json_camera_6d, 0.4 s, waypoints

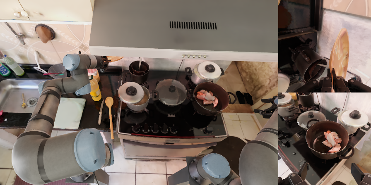R 632 69 842, -51 -5 86, 72 -57 39, 88. L -189 -194 986, 38 -19 90, -8 -98 -17, 4. Camera 1062, 2 -55 -83
{"right": {"position": [0.632, 0.069, 0.842], "rotation": [-0.470, -0.822, -0.321, 0.723, -0.567, 0.394], "gripper": 0.088}, "left": {"position": [-0.189, -0.194, 0.986], "rotation": [-0.920, 0.011, 0.392, -0.084, -0.982, -0.169], "gripper": 0.004}}

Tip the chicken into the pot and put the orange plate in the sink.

{"right": {"position": [0.632, 0.069, 0.842], "rotation": [-0.470, -0.822, -0.321, 0.723, -0.567, 0.394], "gripper": 0.088}, "left": {"position": [-0.353, -0.137, 0.961], "rotation": [-0.941, 0.166, 0.293, -0.255, -0.919, -0.299], "gripper": 0.000}}
